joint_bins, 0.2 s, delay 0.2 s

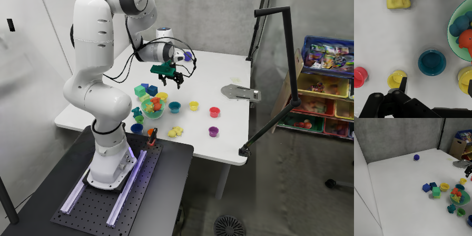R joints -14 17 2 -135 -12 154 11, 513 -112 213, 3 -8 -100, 21 97 -8, 88. Camera -481 -406 940, 70 19 -69, 25 -97 -1

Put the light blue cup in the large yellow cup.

127 141 129 136 129 131 128 255
